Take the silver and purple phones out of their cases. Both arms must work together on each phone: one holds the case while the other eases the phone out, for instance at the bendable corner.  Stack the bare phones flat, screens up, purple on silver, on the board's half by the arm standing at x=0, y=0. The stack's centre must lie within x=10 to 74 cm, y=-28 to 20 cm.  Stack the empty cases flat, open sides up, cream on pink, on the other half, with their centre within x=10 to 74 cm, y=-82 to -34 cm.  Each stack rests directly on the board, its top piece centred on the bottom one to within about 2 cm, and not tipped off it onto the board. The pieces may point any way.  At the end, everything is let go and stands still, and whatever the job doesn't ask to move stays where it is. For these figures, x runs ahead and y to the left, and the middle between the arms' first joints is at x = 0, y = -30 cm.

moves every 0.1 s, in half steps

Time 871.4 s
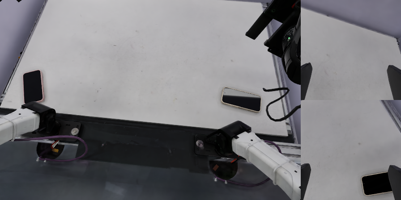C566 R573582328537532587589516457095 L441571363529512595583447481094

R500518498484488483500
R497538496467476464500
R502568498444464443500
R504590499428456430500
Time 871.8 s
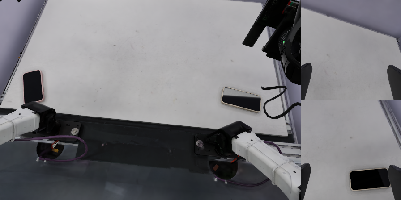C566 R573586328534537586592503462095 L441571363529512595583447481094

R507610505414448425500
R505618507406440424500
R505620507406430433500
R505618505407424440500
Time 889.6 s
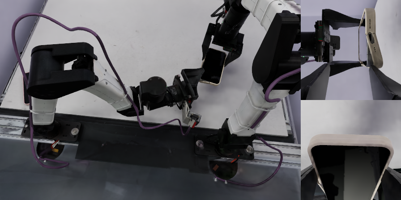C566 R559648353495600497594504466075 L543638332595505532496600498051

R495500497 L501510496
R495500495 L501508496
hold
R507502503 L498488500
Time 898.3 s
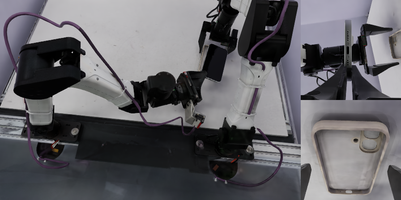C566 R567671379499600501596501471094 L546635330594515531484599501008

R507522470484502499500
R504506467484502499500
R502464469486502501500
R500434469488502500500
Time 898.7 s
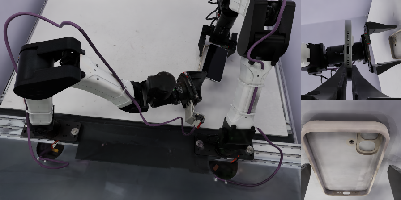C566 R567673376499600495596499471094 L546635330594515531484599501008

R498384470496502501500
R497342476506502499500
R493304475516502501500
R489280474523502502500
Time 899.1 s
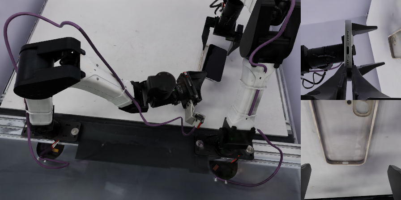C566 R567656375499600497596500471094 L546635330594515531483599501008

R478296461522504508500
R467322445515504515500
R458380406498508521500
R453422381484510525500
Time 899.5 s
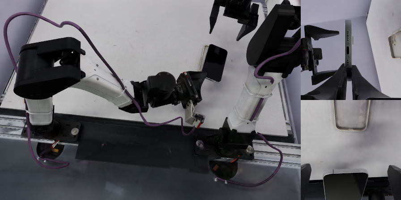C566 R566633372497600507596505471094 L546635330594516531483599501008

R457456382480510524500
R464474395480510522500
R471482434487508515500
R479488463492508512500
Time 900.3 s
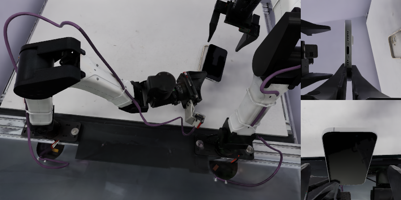C566 R561629357488599499594511468094 L546635330594515531483599501008

R491488485497504505500
R494488489
R497492493
R500494498
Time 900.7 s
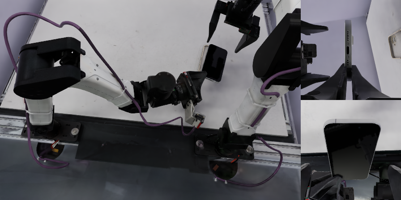C566 R560628355486599497593512466094 L546635330594515531483599501008

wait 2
R501500504
R501500504
R501500504
R501500504
R501500504
R501500504
R501500504
R499502504504502501500
R496504503509502502500
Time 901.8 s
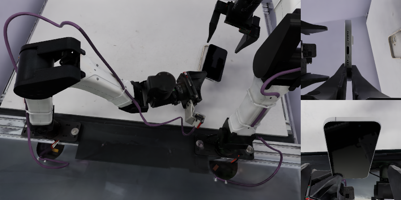C566 R560627355486599497593513466094 L546635330594515531483599501008

R495510493509504504500
R493516485511504504500
R487532474507504505500
R484546470505504505500
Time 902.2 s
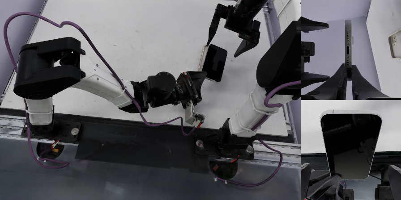C566 R559628352485599501593515466094 L546635330594515531483599501008

R481558473501504504500
R480562479498502502500
R483552495
R484542501
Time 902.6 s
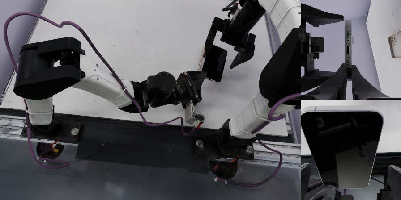C566 R558636346484599499592515463094 L546635330594515531483599501008

R487530505
R490522502500500502500
R492516502
R492514500
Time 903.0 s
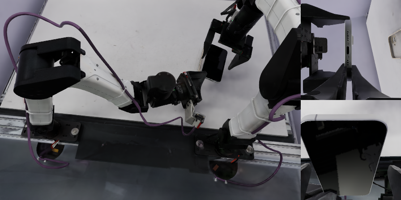C566 R557638346484599501592515463094 L546635330594515531483599501008

R492514500
R491514498
R491512498
R491512498
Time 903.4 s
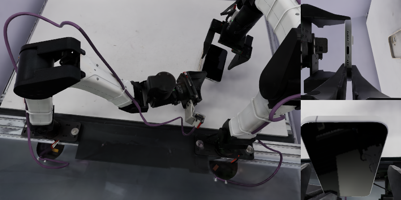C566 R557639346484599501592515463094 L546635330594515531483599501008

R493512497
R494508499
R498506500
hold
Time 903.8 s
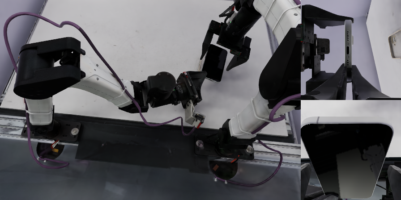C566 R556640346483599500592516464094 L546635330594515531483599501008

hold
hold
hold
R500502500498500500460
R500502500498500500460
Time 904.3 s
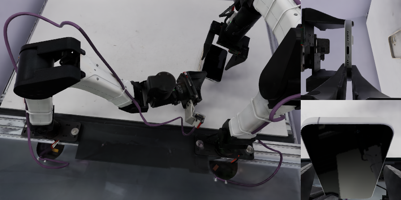C566 R556640346483599500592516464084 L546635330594515531483599501008

R500502500500500500460
R502502500500500498460
R502502500500500498460
R502502500500500498460
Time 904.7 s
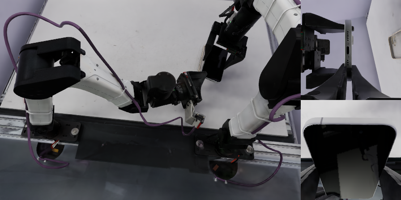C566 R556639346483598500592516464071 L546635330594515530483599501008

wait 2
L500500500500498500519
L500502500500498500519
L500500502500498500518
L498504502
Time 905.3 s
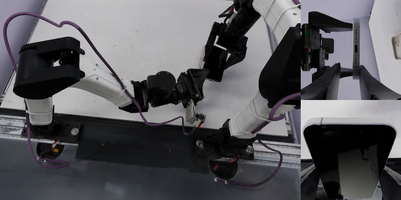C566 R556640346484599500592515463071 L546634331594514531485599501025

L484512499
L471514495497498505500
L434526496490494512500
L402538498483492519500
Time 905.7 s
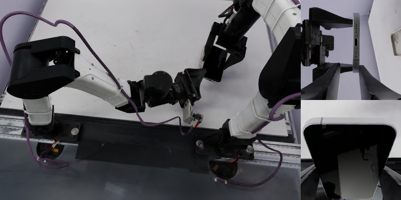C566 R556640346483599500592516463071 L544633330594514531485599501026

L373542539472478526505
L360552580463466531505
R502498500500502500490 L349562625452452536510
R500498502500504500490 L335578650444442539507
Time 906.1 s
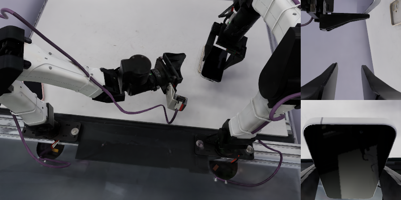C566 R556640346484599500592515463071 L527626339590518540485598489031

R485500505500508498490 L323590642438438538510
R469504508500512498490 L320596624433438535506
R427510514497512494490 L318594600430436530510
R393518516497508494490 L317586586429436524506
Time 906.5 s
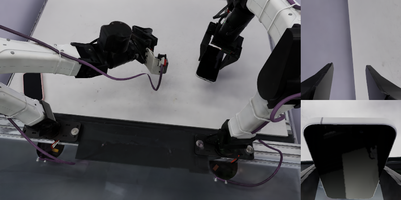C566 R550641346486599499591513461071 L498627366568537563489591459044

R365526520495506493490 L316574570428434516510
R352532524494508491490 L313568556429432510506
R351534532498510490490 L313572536427432504510
R349532539504512491490 L316574517427432500506
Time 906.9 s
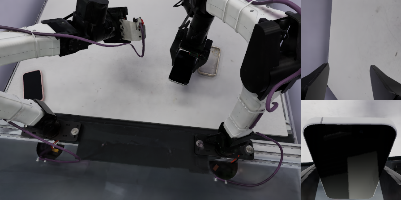C566 R527647346491599493593506464071 L470626380544551574512579439054

R350538537506512491490 L320578498426430496510
R350542535506510489490 L324576485427430492506
R349550533506510489490 L329576470430428485510
R351556530504508489490 L333576457431426481506
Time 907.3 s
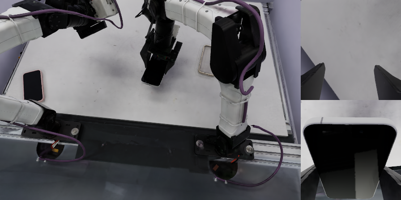C566 R504655349497600493594500465071 L442629385520565573542562434064

R353562528506508491490 L340576443432424476510
R353566530509506492490 L351574433436422472506
R373564528509504496490 L361574421437420467510
R393560525510502498490 L369578411438418465506
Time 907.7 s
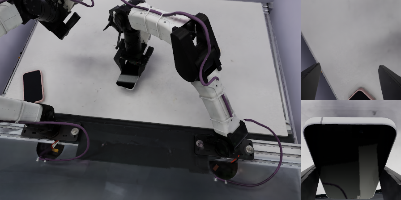C566 R480667353499600497594499466071 L415632381500576565575543449075

R442548515506504497490 L381580401440418463510
R472538512504504497490 L390584395441416458506
R496524509503504495490 L403588386443416456510
R500514510 L410586383446414453506
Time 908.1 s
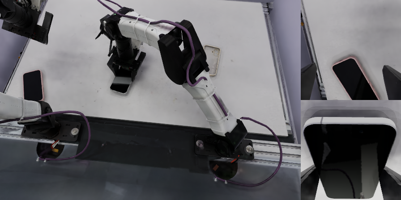C566 R475674352501600497594498466071 L393638370488586550596524483085

R502510510 L421582387455418454510
R502510508 L429580393461420455506
R503510507 L453594405466436460507
R503510506 L475610413466450462500
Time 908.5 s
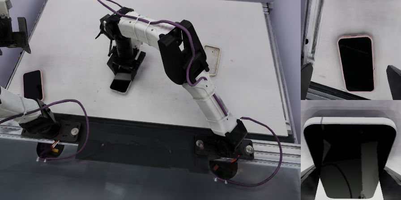C566 R475674353501600498594498466071 L376643359482591537597511521093

R505510505500502498524 L510614425467472466500
R505510505500502498524 L529608439470486469500
R513508495497502493523 L535580459477494474500
R522508486492502489500 L532558467481496477500
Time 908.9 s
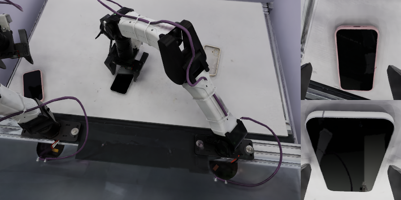C566 R475674353501600498594498465094 L376652354485594530596506528094

R523476483492502489500 L529546470484498479500
R523446483492500489500 L530544468482498479500
R508418498497500496500 L530546466480498479500
R489396516507500505500 L532546465480498479500
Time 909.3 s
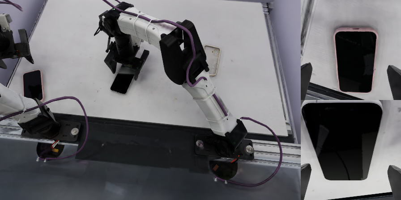C566 R475667353502600497594497465094 L376654354487595529596505529094

R490424514505500503500 L528542466480498481500
R504464501 L523528471485498487500
R516498489494500491500 L515510481492498491500
R520512486492500489500 L508500490
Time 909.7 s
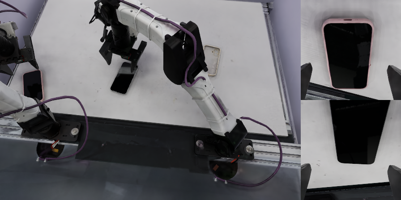C566 R473659355499600500594501465094 L379658351493597523596500529094

R515508491495500493500 L503498493
R513506491497500494500
R509506494
R507506497
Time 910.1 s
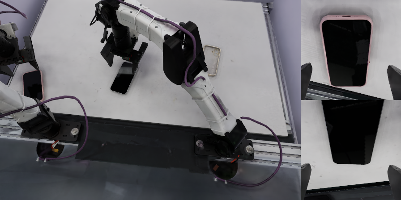C566 R474660354501600498594498465094 L380658350494597522595499530094

hold
hold
hold
hold
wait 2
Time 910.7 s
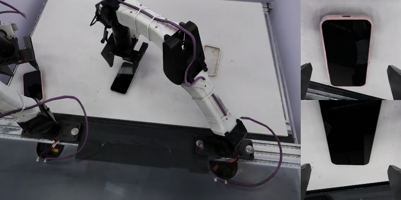C566 R475660354502600498594498465094 L380658350494597522595499530094

hold
hold
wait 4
L499508494498502502500
L499516486
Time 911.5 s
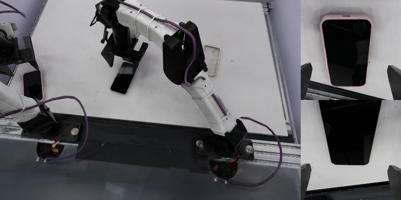C566 R475660354502600498594498465094 L380659350494597522595499530094

L505534460496502503500
L508546444494502503500
L507554442494502503500
L505552450496502503500
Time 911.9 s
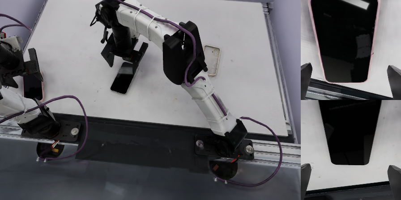C566 R475660354502600498594498465094 L383666340496598518595498531094

L498550470497502505500
L497546482499502504500
L493534497
L490528502
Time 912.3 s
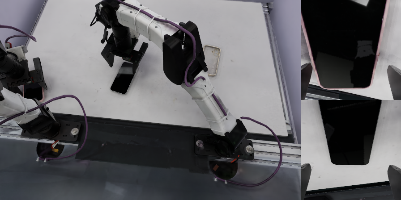C566 R475660354502600498594498465094 L384672335496599516595498531094

L490522502499502504500
L492520502
L494516499
L493514497
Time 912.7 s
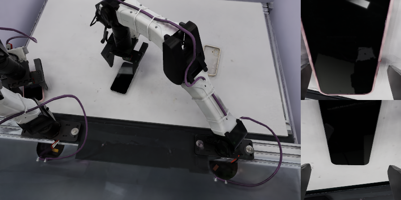C566 R475660354502600498594498465094 L384673336496598517595499531094

L493510497
L493510497
L495510497
L495510497
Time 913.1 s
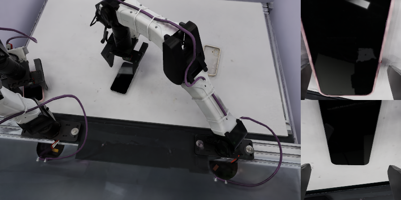C566 R475660354502600498594498465094 L384674336495598517595499531094

L495508497
L498504498
L498502500
hold
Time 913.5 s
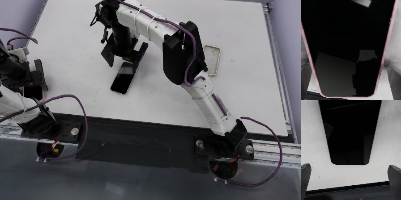C566 R475660354502600498594498465094 L384675336495599516595500530094

hold
L500500500498502500476
L500500500498500500476
L500500500500500500460
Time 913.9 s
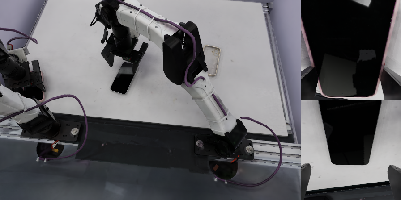C566 R475660354502600498594498465094 L383675336495599516595500530075

L500500500500500498461
L503502493497500496460
L508502488495500495460
L511490486493502495490
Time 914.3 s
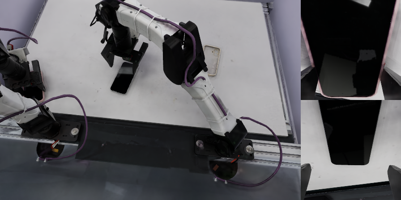C566 R475660354502600498594498465094 L383675336495599516595500530075

L515478485493502493490
R480498514506500509500 L521454504495512493490
R459496528512502518500 L525432526499522494490
R453478540518508539500 L543420565507540497490
R452460548523514557500 L559420595514554497490
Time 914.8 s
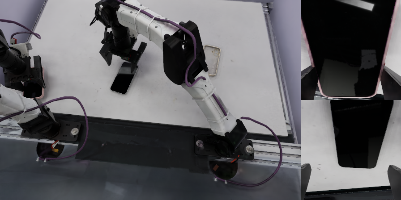C566 R473662355497600501593503464094 L387668340498599514598500519075

R493420540531524580477 L587428602513564493490
R521370545542532600477 L604436598510568488490
R545340544557532617463 L623442589508570486490
R547322552569530627479 L634444582507570484490
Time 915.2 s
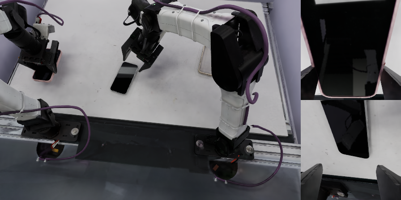C566 R487650354464592517578539451060 L401661355504598517598499483075

R545334544581518625466 L650444569507570484490
R547348532586508618479 L658444561507570482490
R551374513589498603466 L669448545507570482490
R562386496593492592479 L677450531504570481490
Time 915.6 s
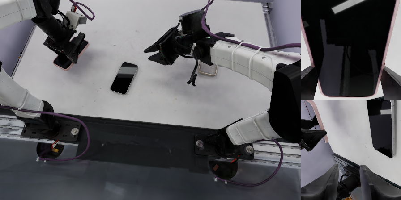C566 R500638355434557548543582462021 L424656365514598516585497447075

R550418497583484574472 L683452512503570481490
R535444500572478557485 L689452498502570479490
R493470526553468541493 L686454483502566479490
R456490545537462525500 L680454470501564482490
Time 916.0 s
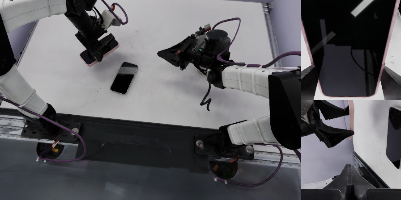C566 R508638356423529556523596482000 L451653366523597511560495420075

R433492554526462517500 L645458470501550484490
R427480553525468514500 L611462473499538484490
R438462536527474511500 L564466482497520486490
R449464520524480510500 L533468490498508488490
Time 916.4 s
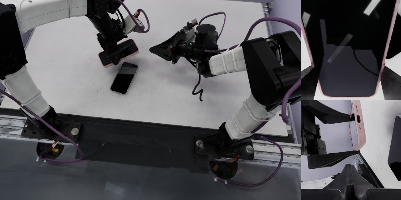C566 R501641363416525548521597487000 L466652363527596506543494410075

R467472510518486507500 L519468494498504488490
R477478506516488507500 L517470495498502488490
R479480508513490506500 L516468497498502488490
R481480508513490506500 L518468497500502488490
